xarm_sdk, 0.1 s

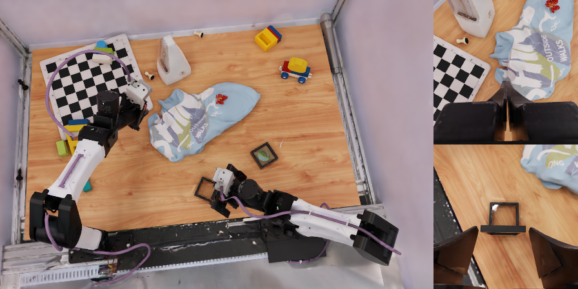R 134 -78 73, 42 76 -49, 88 -48 1, 86. L 392 120 159, 59 -57 -58, -70 -72 0, 0. Camera -99 -48 1274, 30 -3 -95, -11 -99 0
right.set_servo_cartesian([133.8, -78.2, 72.9, 178.6, -60.5, 62.4])
right.set_gripper_position(846)
left.set_servo_cartesian([392.5, 119.9, 159.5, -179.9, -54.7, -44.3])
left.set_gripper_position(0)

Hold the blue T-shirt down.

right.set_servo_cartesian([135.4, -76.6, 103.8, 178.8, -52.1, 64.1])
right.set_gripper_position(850)
left.set_servo_cartesian([392.4, 119.9, 159.3, -180.0, -54.7, -44.2])
